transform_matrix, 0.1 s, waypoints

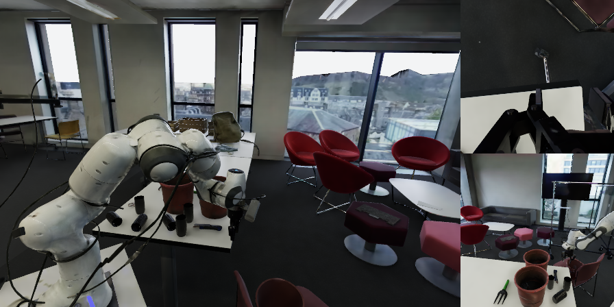R 606 3 58, 7 7 -100, -79 -61 -10, 55. Camera 38 -740 735, 56 78 -28, 82 -57 3
matrix: 0.615 -0.786 0.067 0.606 -0.789 -0.611 0.070 0.003 -0.014 -0.096 -0.995 0.058; gripper: 0.055

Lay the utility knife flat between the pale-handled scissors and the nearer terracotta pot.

matrix: 0.635 -0.767 0.093 0.593 -0.772 -0.630 0.081 0.043 -0.004 -0.123 -0.992 0.080
